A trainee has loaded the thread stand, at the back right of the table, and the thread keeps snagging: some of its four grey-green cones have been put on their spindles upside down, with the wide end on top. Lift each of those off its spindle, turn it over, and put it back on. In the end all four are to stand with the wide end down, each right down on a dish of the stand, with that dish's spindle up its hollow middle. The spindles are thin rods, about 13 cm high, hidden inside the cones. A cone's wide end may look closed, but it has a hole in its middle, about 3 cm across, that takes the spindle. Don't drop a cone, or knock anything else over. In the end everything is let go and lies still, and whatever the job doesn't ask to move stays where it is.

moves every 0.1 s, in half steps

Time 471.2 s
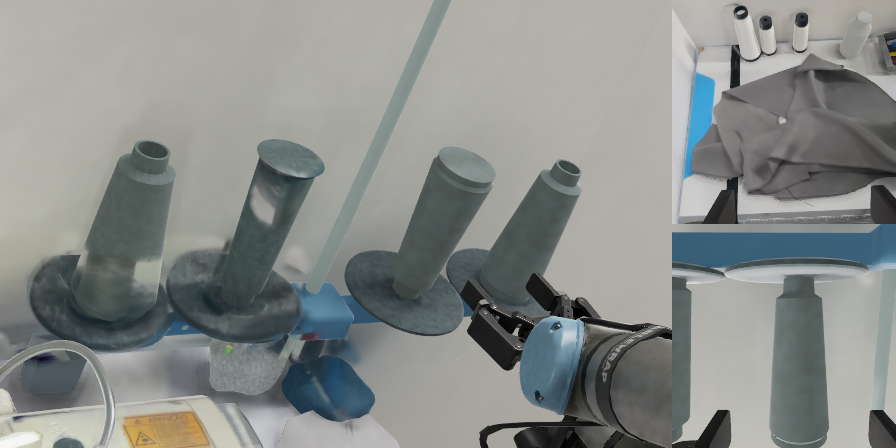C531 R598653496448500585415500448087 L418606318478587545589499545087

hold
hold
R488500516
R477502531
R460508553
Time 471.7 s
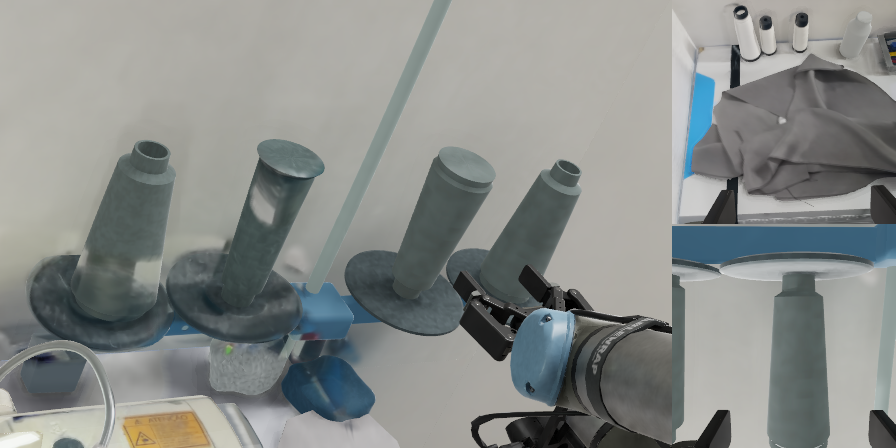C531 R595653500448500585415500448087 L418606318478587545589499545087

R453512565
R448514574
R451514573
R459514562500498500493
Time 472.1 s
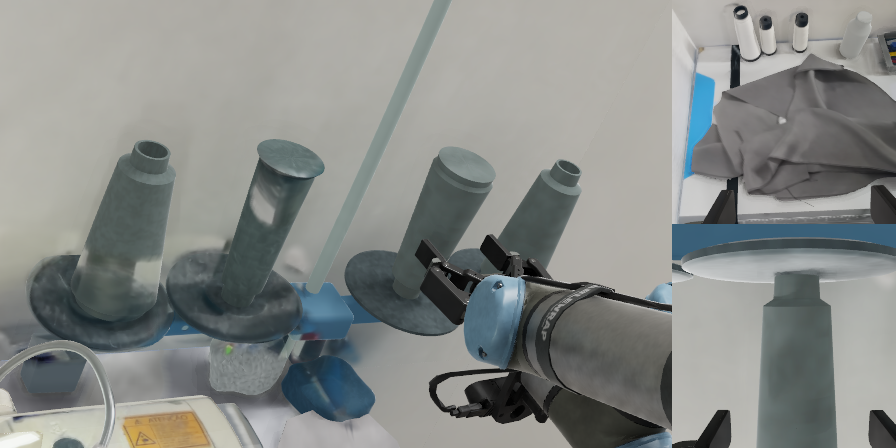C531 R586655513448500585415500448087 L418606318478587545589499545087

R467512553500498500493
R478508534500498500460
R484504523500500500460
R494502510500500500460
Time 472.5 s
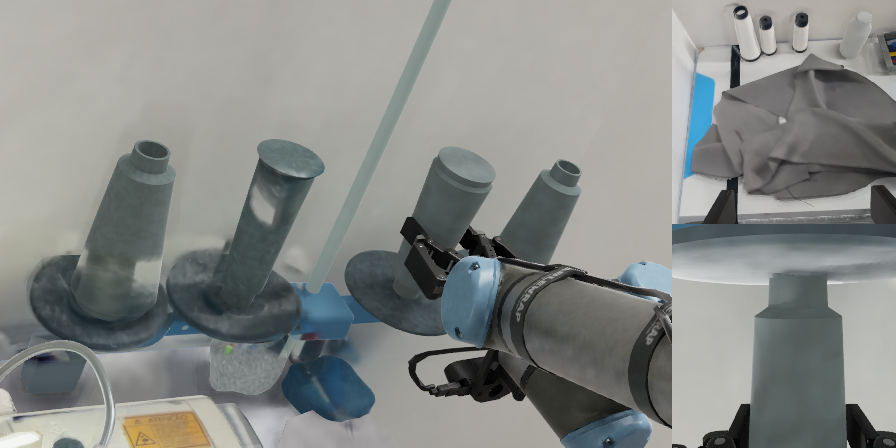C531 R582656519447500585415500447060 L418606318478587545589499545087

R497502505498500499460
R500504500498500499460
R500504500500500500460
R500502500500500500460
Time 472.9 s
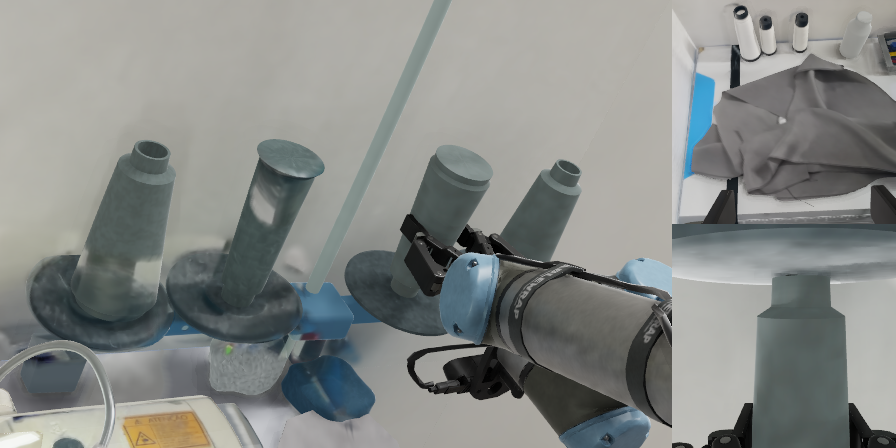C531 R582656519447500585415501447058 L418606318478587545589499545087

R500488500
R500476500497502501490
R500438500
R500406500
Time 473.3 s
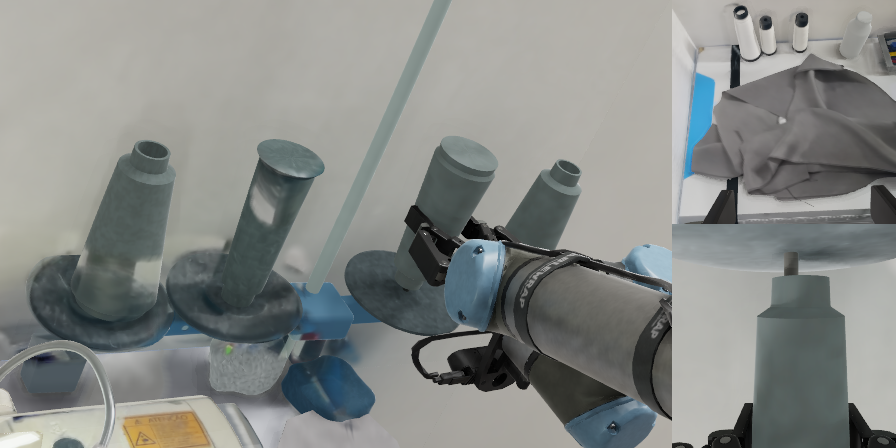C531 R582650519448501585415500448058 L418606318478587545589499545087

R500374500
R500364500
R500366500
R500380500
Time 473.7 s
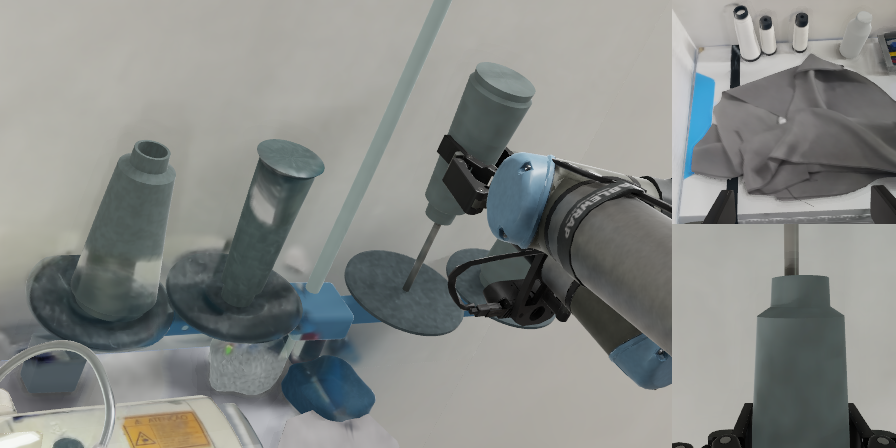C531 R582628519448501585415500448058 L418606318478587545589499545087

R507410495515500479490
R514430492530500457490
R523462488545500431490
R526476487551500421490
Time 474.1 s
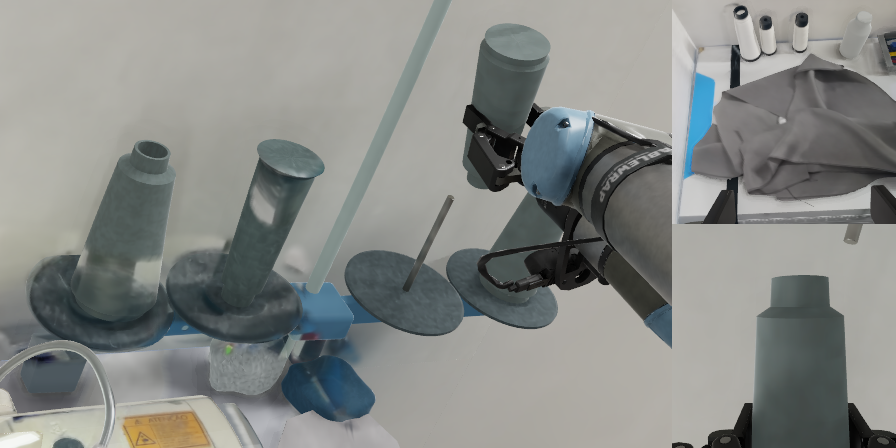C531 R585618518448500585420534451058 L418606318478587545589499545087

R527490486558500409490
R525494485562500402490
R521496487566500395490
R520494489569500390490
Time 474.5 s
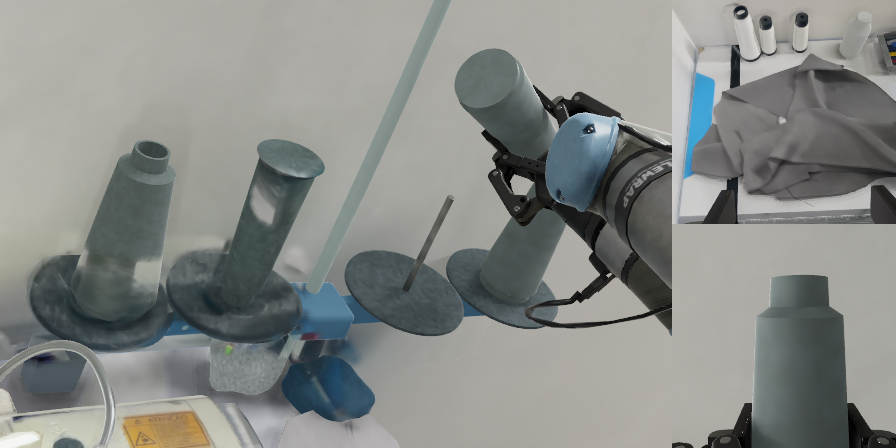C531 R589617516448500585460588476058 L418606318478587545589499545087

R513498494571500386490
R508500498572500384490
R498500503571500386490
R493506508571500386490
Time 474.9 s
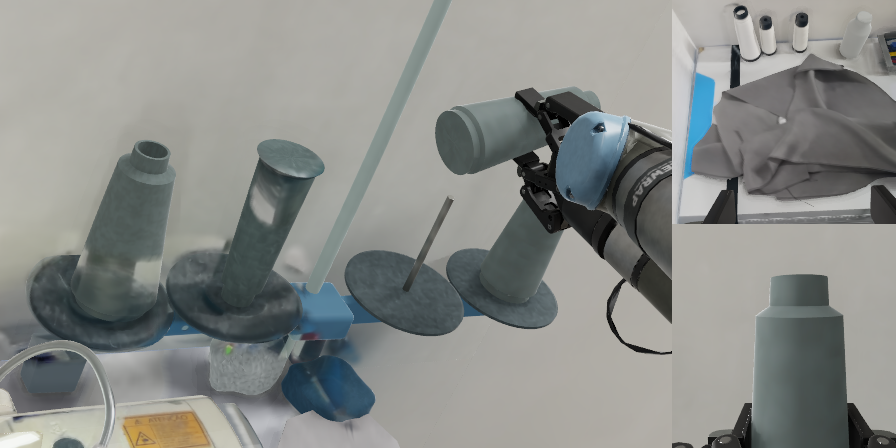C531 R590617515448500585523596514058 L418606318478587545589499545087

R484508512568500391490
R479510516566500395490
R477508516560500405490
R477508516555500409490
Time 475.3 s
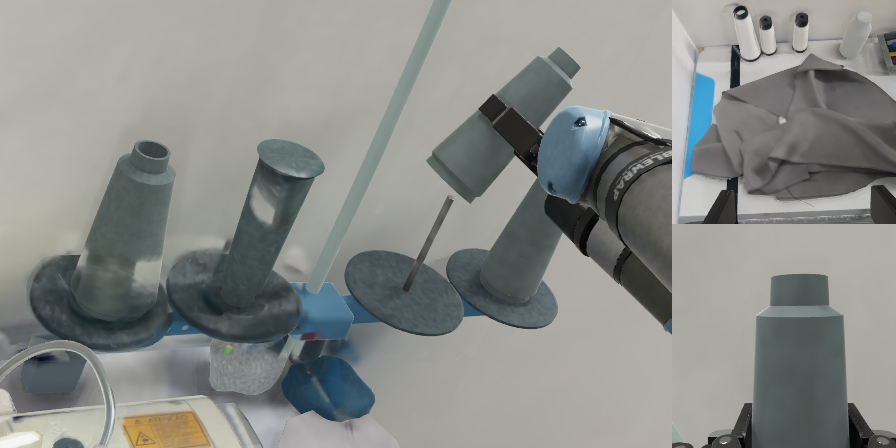C531 R586619518447500585577542548058 L418606318478587545589499545087

R479508513547500423490
R480508514542500432490
R489504507524500463490
R494498506512500484490
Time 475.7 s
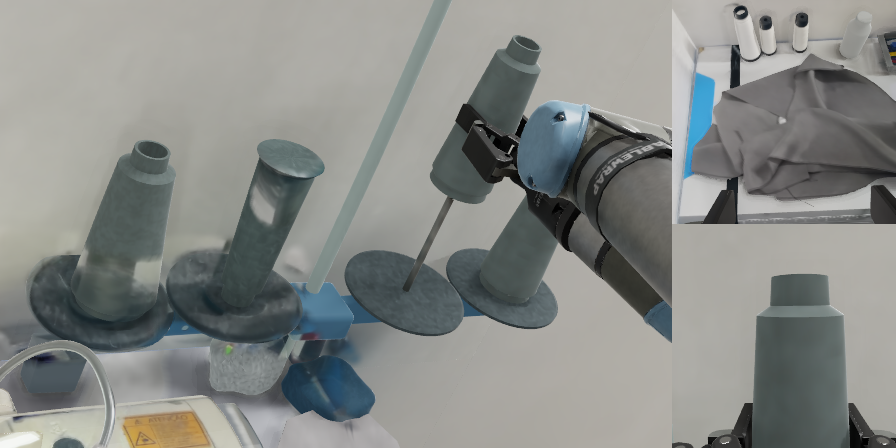C531 R583621519447500585585500553058 L418606318478587545589499545087

hold
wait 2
R500506500
R500516500
R500536500
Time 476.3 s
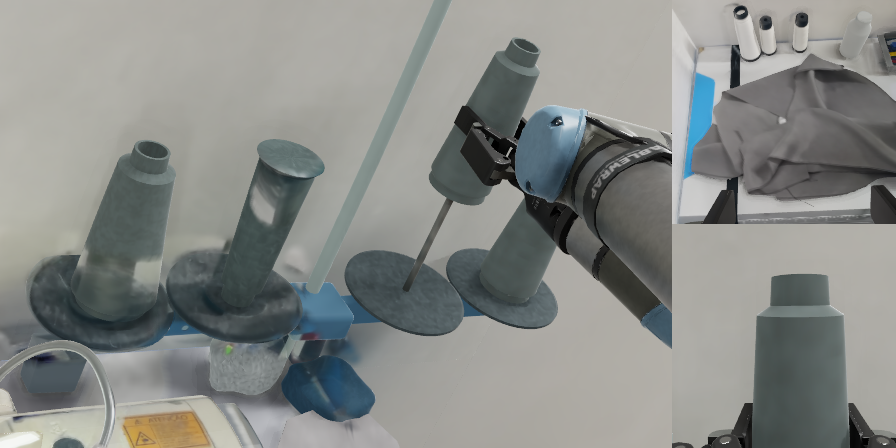C531 R583622520447500585585500553058 L418606318478587545589499545087

R500550500
R500576500
R500594500
R500610500
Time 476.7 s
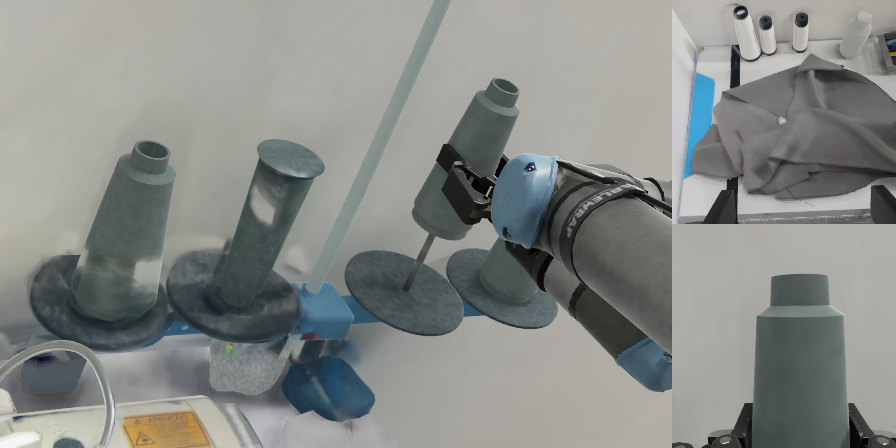C531 R583635520447500585585500553058 L418606318478587545589499545087

R500614500
R500602500
R500586500
R498558499
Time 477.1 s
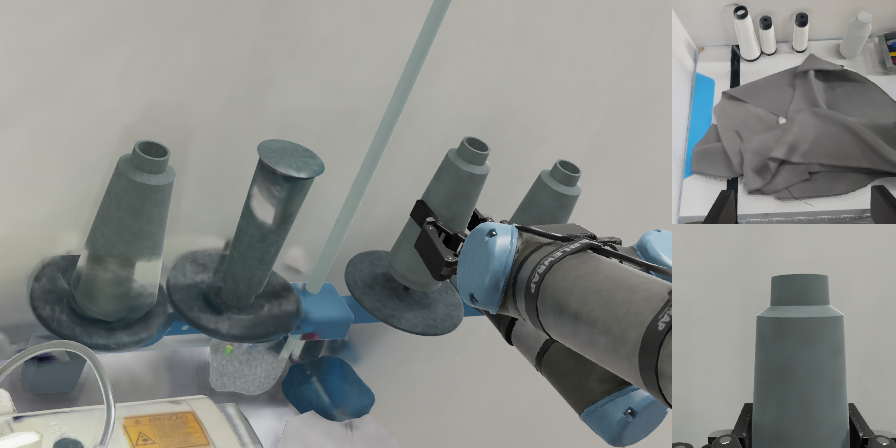C531 R583652520447500585585500553058 L418606318478587545589499545087

R498542499
R498520499
R500512500
R501504498
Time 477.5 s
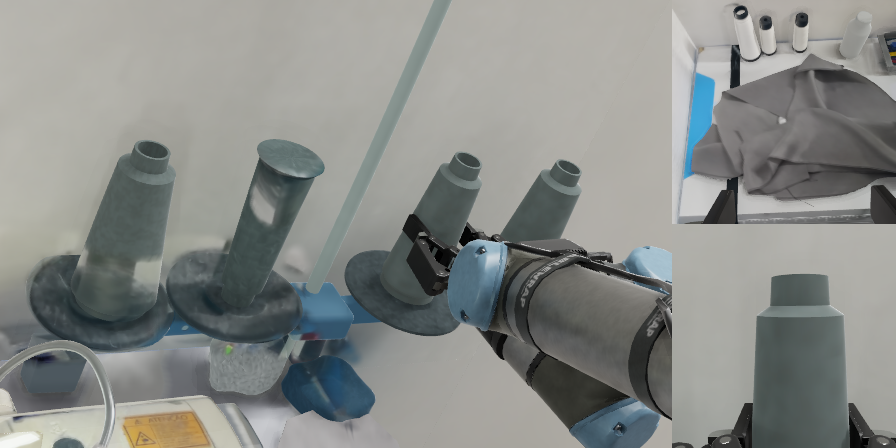C531 R583656520447500585585500553058 L418606318478587545589499545087

hold
hold
hold
hold
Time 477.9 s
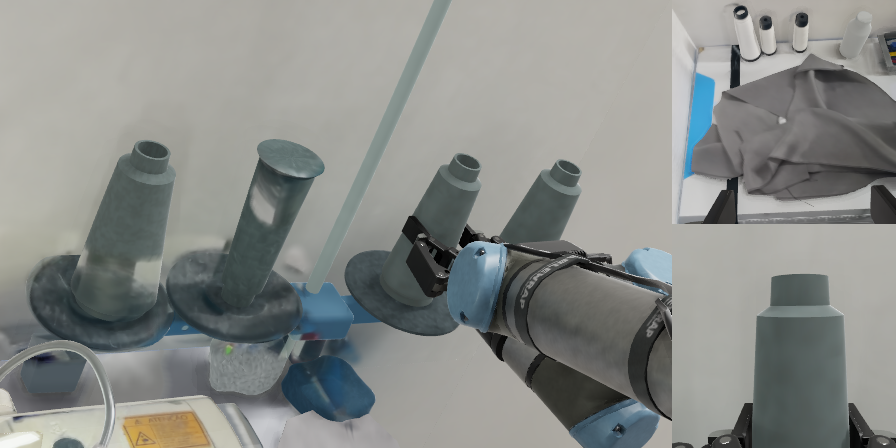C531 R583656520447500585585500553058 L418606318478587545589499545087

R500500500500500500530
R500500500500500500530
R513498482500500500530
R525494461500500500522
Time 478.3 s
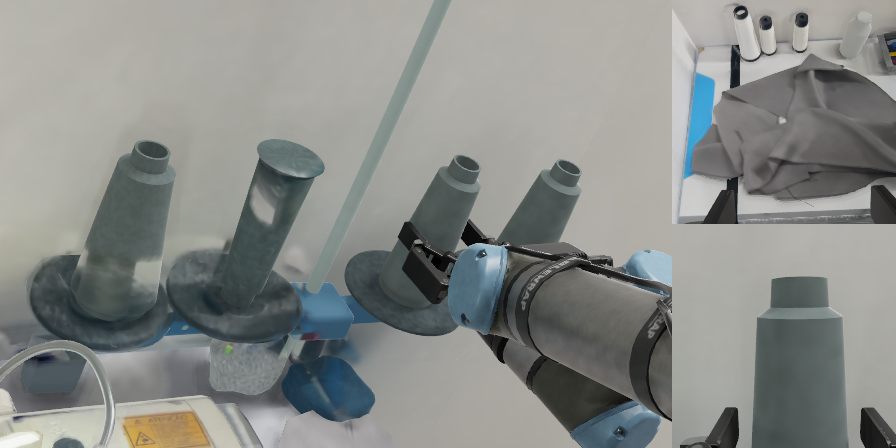C531 R584657518447500585585500553084 L418606318478587545589499545087

R542490432498498499508
R550486418
R529488394495492497500
R501486383493488496500
